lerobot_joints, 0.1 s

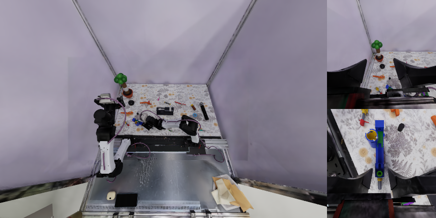R joints 71 112 68 5 3 3, 171 168 54, 31 72 -62, 92 -40 0, 53. L joints 0 35 69 -27 -8 4, 216 334 447, 98 13 12, 14 -99 -6, 88. Camera -175 -4 972, 50 0 -87, 1 -100 0
{"right_j1.pos": 70.9, "right_j2.pos": 112.1, "right_j3.pos": 67.8, "right_j4.pos": 4.9, "right_j5.pos": 3.3, "right_j6.pos": 3.2, "right_grip.pos": 60, "left_j1.pos": -0.2, "left_j2.pos": 34.6, "left_j3.pos": 68.6, "left_j4.pos": -27.4, "left_j5.pos": -7.5, "left_j6.pos": 4.4, "left_grip.pos": 100}

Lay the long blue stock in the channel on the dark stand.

{"right_j1.pos": 70.8, "right_j2.pos": 113.7, "right_j3.pos": 68.3, "right_j4.pos": 5.7, "right_j5.pos": 3.5, "right_j6.pos": 3.6, "right_grip.pos": 59, "left_j1.pos": -0.2, "left_j2.pos": 34.6, "left_j3.pos": 68.6, "left_j4.pos": -27.4, "left_j5.pos": -7.5, "left_j6.pos": 4.4, "left_grip.pos": 100}
